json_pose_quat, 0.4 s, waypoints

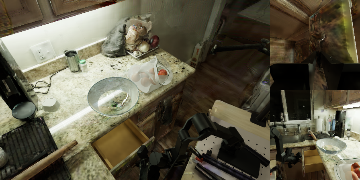R 353 282 -120, 74 29 -60, 67 -21 72, 7. Camera 169 588 825, 38 -58 -72, -83 -55 0
{"arm": {"position": [0.353, 0.282, -0.120], "rotation": [0.160, 0.657, 0.609, 0.415], "gripper": 0.007}}

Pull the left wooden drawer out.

{"arm": {"position": [0.314, 0.294, -0.122], "rotation": [0.140, 0.665, 0.613, 0.404], "gripper": 0.000}}
